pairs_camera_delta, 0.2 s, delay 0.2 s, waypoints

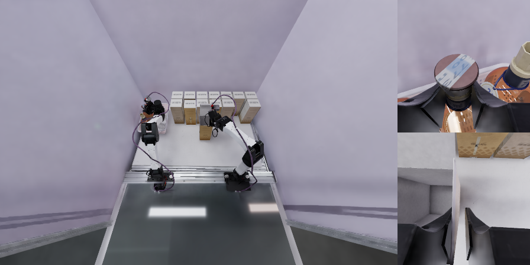R 116 -82 912, 0 -29 96, 100 -1 0, 16. L -491 -213 1009, -96 -25 14, 29 -81 51, 33. Camera 956, 1 -53 -85

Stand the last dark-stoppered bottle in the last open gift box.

R: position x=+4 y=-24 z=-43 rotation rx=+0.4 ry=-0.7 rz=+0.1 grip=+9 | L: position x=-1 y=-14 z=-20 rotation rx=+7.1 ry=+0.0 rz=+0.7 grip=-33
